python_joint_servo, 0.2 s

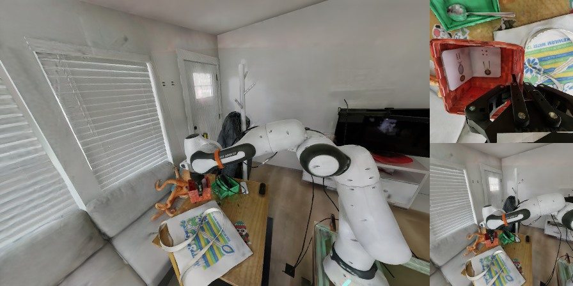R joints 11 22 0 -86 -1 110 -37, 669 128 121, 3 -1 -100, -74 67 -3, 5. Camera 236 571 654, 53 -77 -36, -84 -53 -9
arm.servo_j([0.189, 0.388, 0.006, -1.503, -0.012, 1.916, -0.639])
arm.gripper.move(0.005)

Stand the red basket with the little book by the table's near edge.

arm.servo_j([0.189, 0.397, 0.007, -1.439, -0.007, 1.846, -0.637])
arm.gripper.move(0.000)
